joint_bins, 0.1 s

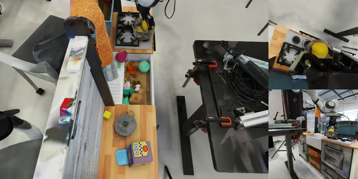R joints -33 68 2 -62 -14 121 -50, 584 -403 97, -23 -5 -97, -43 90 5, 70. Camera 619 362 786, 2 -46 -89, -100 -6 1

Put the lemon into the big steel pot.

128 128 128 128 128 128 128 84
